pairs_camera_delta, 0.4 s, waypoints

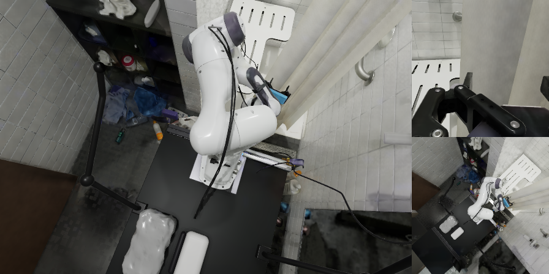R 400 -292 1144, 50 -79 35, 86 48 -15, 84. Camera 1390, 0 -30 -95

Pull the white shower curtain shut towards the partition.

position x=+38 y=-79 z=+23 rotation rx=+2.2 ry=-0.6 rz=-4.1 grip=-1
